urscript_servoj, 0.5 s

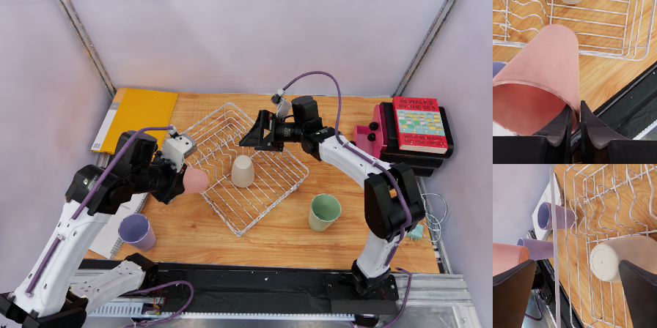R joints 26 103 75 -3 -41 37, 370 9 205, 30 87 -39, 39 -49 -78, 85. L joints -27 57 76 -70 11 10, 181 184 287, 48 -47 -74, -67 -75 4, 5. Camera -167 9 974, 52 2 -86, 1 -100 -1
servoj([0.4479, 1.7937, 1.3022, -0.0593, -0.7147, 0.6407]) # right
rq_move(1) # right
servoj([-0.4674, 0.9879, 1.3259, -1.2201, 0.1986, 0.1729]) # left
rq_move(239) # left

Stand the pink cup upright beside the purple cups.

servoj([0.6039, 1.7284, 1.2870, -0.2217, -0.3564, 0.2937]) # right
rq_move(0) # right
servoj([-0.5702, 1.2530, 1.4754, -1.5399, -0.0314, 0.0931]) # left
rq_move(254) # left
